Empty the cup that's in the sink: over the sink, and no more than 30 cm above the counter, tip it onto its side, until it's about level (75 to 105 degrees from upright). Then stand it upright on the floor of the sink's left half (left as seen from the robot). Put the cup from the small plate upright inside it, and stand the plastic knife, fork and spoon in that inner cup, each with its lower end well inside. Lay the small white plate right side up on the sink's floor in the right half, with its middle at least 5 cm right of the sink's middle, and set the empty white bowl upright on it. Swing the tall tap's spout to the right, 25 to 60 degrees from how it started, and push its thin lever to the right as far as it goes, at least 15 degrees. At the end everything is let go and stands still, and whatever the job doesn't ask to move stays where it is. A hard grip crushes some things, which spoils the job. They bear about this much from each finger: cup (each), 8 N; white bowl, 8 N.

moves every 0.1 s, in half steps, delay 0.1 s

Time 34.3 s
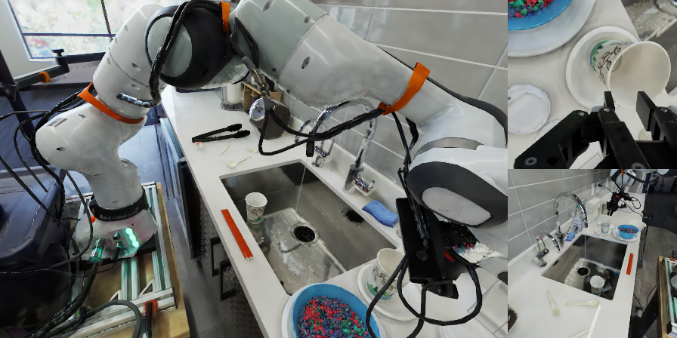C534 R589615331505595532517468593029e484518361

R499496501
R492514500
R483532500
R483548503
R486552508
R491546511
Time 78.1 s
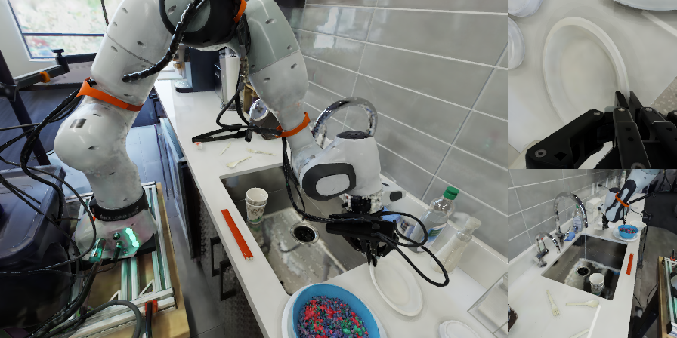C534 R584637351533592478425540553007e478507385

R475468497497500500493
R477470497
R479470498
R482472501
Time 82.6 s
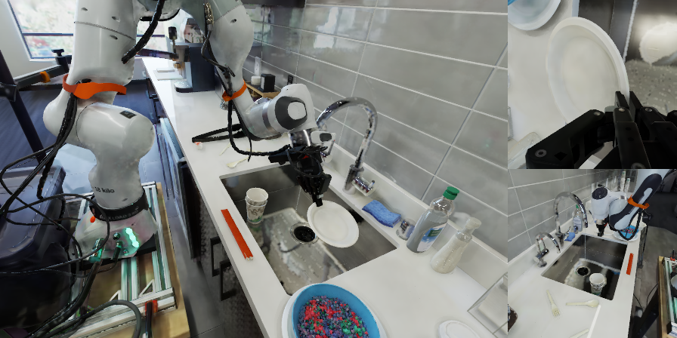C534 R553625391527584453456555572007e449495413

R450570504499508496493
R448582504499510496493
R458568505500506497493
R460576508501506499493
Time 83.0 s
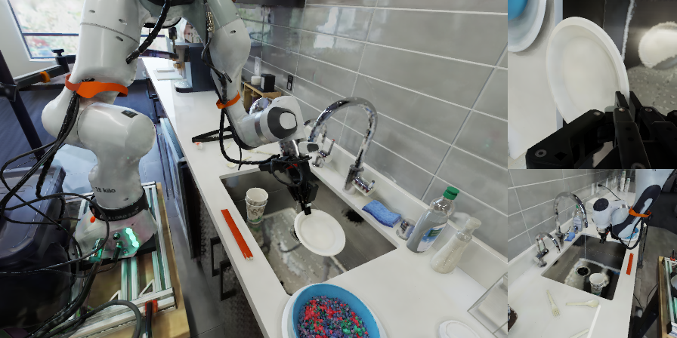C534 R546634390525582449461557572007e449498419

R465584510503506497493
R465596510504506499493
R470582507504506499493
R479588504
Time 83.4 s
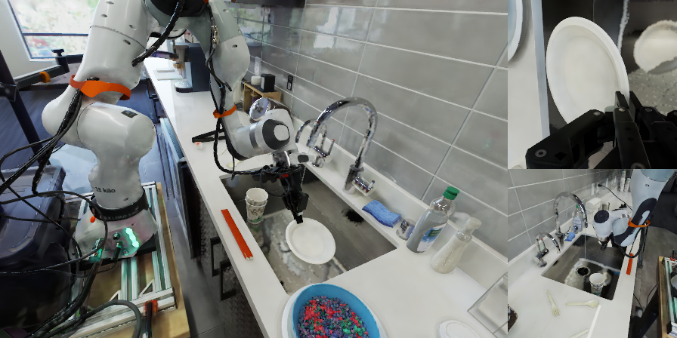C534 R542643391526581447464559572007e451504425

R484592504
R490602507
R496584507
R500588506
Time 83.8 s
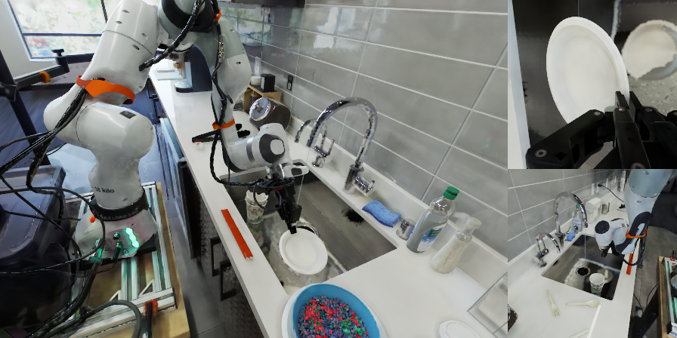C534 R539656391525581447465559573007e455513432

R503592508
R503604508
R503584508
R503586506
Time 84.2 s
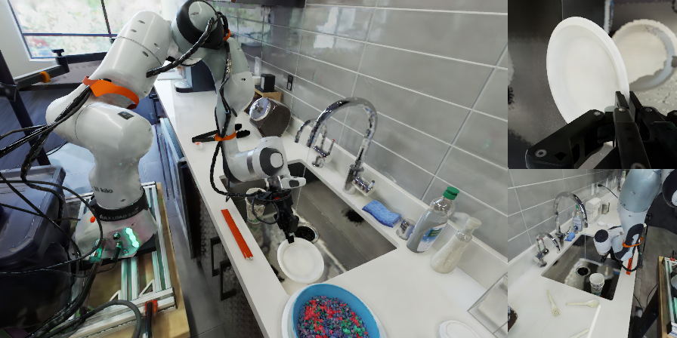C534 R539667391525581447465559573007e460522436

R503582506
R501566507
R501562507
R500556508
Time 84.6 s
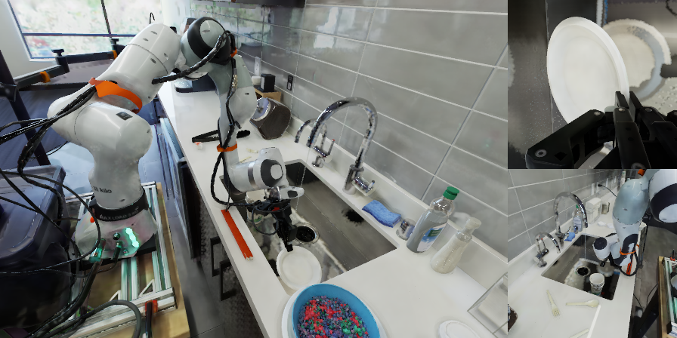C534 R539677390525580446465559572007e464531439

R500542508506502500493
R497540508506502500493
R497540508506502500493
R494540508507502501493
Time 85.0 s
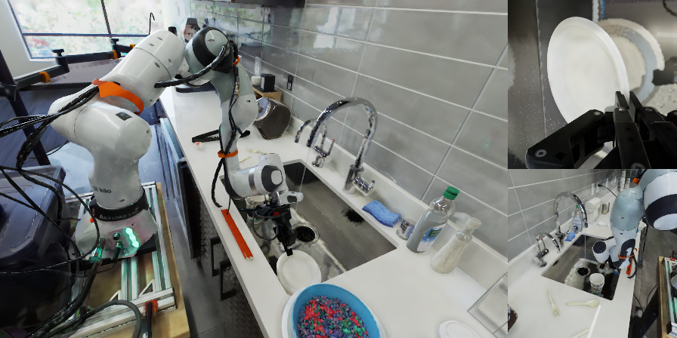C534 R540682390526580446465560572007e465536441

R494534508507502501493
R494530506507504501493
R496530507507504501493
R496530507507502501493
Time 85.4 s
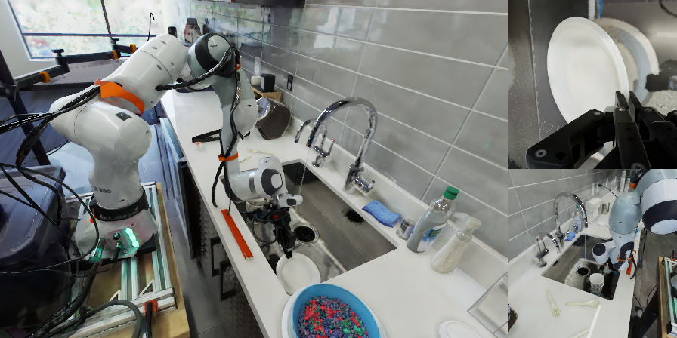C534 R540685390526580446465560572007e466539441

R493534507507502501493
R491534508506502503493
R490532507507502501493
R490530507507502501493
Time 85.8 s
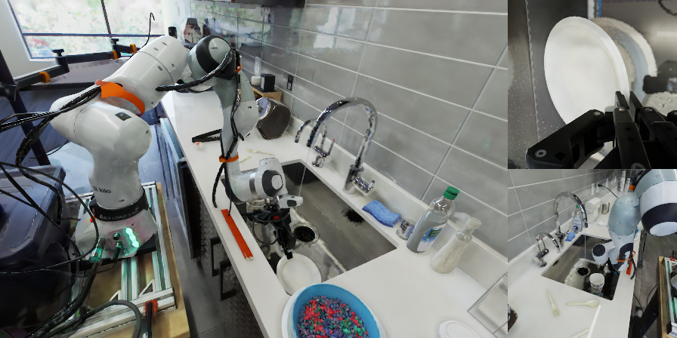C534 R540686391526580446465560572007e466541441

R490526507507502501493
R490524507507502501493
R490524507507502501493
R490524507508502503493
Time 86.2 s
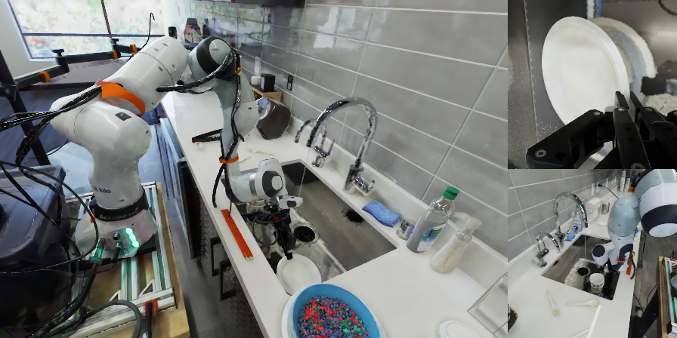C534 R540687391526580446466560572007e466542442

R489522506506502503493
R490518504504500504493
R490512504
R490510504
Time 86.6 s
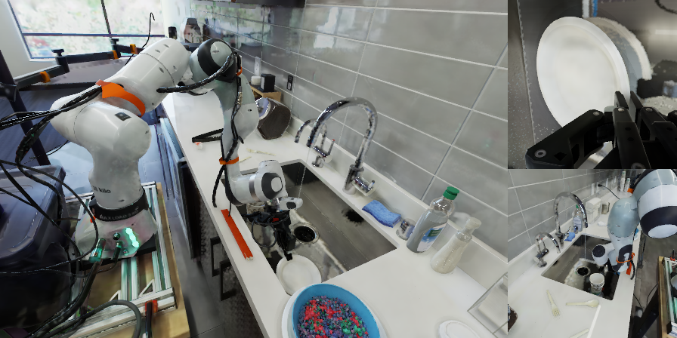C534 R540689391526580447467559573008e467543442

R490510504
R490508504504500504519
R490506504504500504519
R492502503503500503518
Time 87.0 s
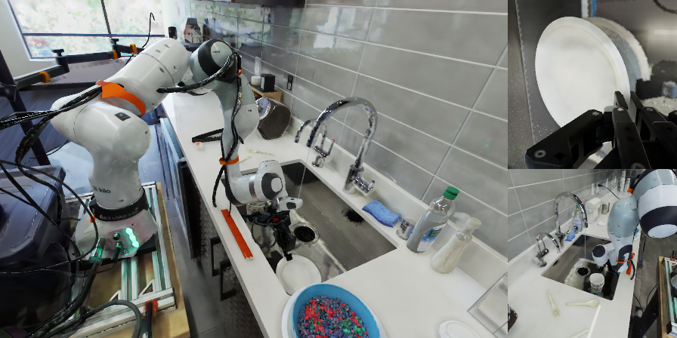C534 R540689391525581447467559574009e467543441

R499490499500498503509
R499462507
R493440518
R499408504499502501500
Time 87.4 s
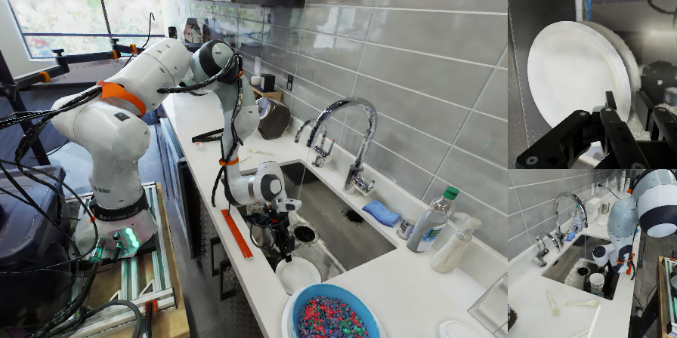C534 R539691391524582448467557575026e468543441

R501380484499506501500
R510356445494512503500
R517344415496516504500
R506378429497514506500
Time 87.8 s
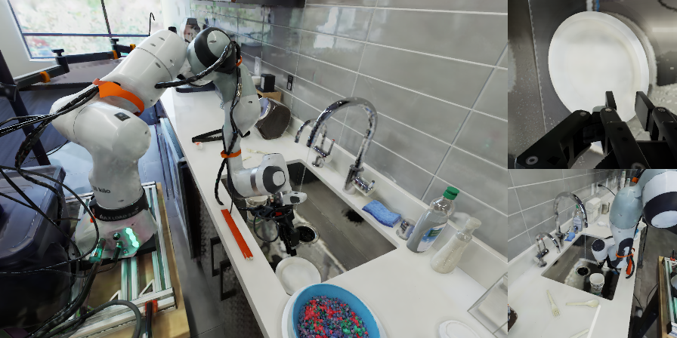C534 R543680390524581447470558576026e467534438

R505382422499514507500
R505382417499516507500
R513370405497518506500
R519360400497518506500
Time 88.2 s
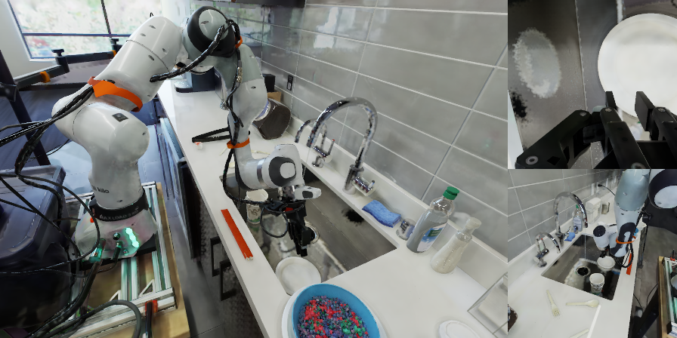C534 R548666378520581445476559577026e468523430

R519356397500520506500
R519358397501520507500
R522364394501522507500
R525370391500526506500
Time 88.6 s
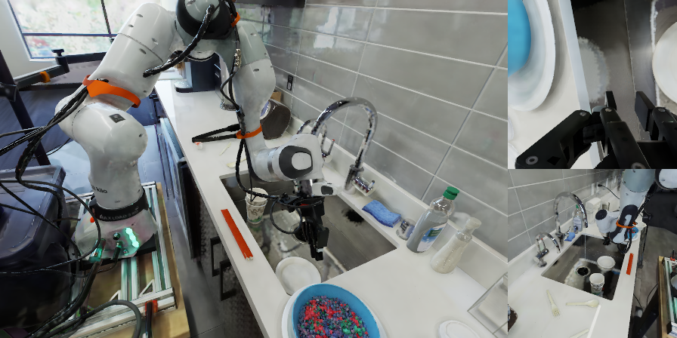C534 R553649362513580442484560579026e469513420

R523390398500526506500
R520408410499526504500
R517424418499524504500
R510442445499518504500
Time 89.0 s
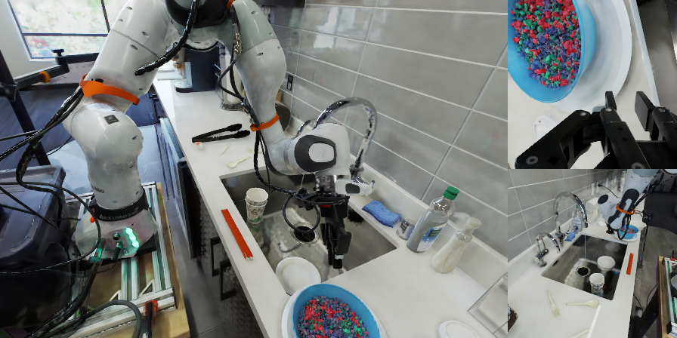C534 R558635346505580440495560580026e470507410

R510448442499520504500
R510452436499524504500
R514450424499528504500
R516460436499522504500
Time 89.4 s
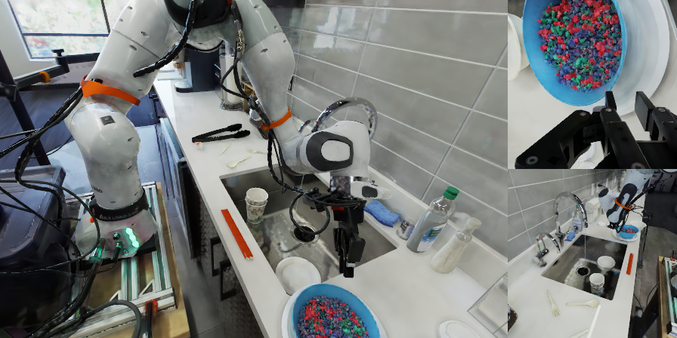C534 R560629337498580440504560580026e472507406

R519466431497524506500
R519474428497528506500
R522474419496532507500
R526478410496534507500
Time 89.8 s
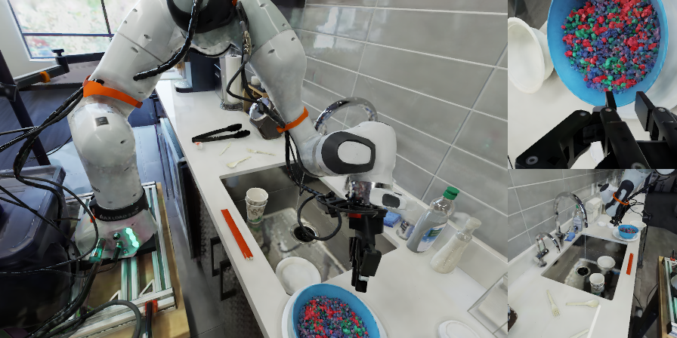C534 R562625326490580441515560579026e476510401

R527480405494536506500
R527484411494534506500
R529486412494536506500
R530486414494538506500
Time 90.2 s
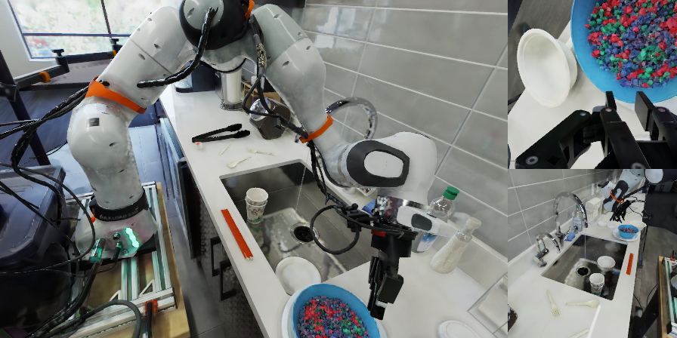C534 R565624312479580443529561574026e484517395

R530484420496536504500
R527490417494536503500
R522498417493534504500
R519502422492532503500
